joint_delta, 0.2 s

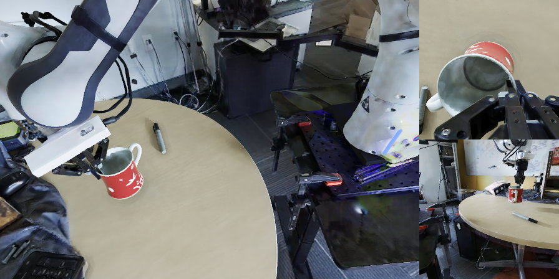R joints 3 45 1 -83 -4 122 65, 691 48 115, -10 -4 -99, 86 50 -11, 5. Camera 420 452 576, 1 -71 -71, -99 9 -10

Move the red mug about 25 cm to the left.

R528539478566530451647495
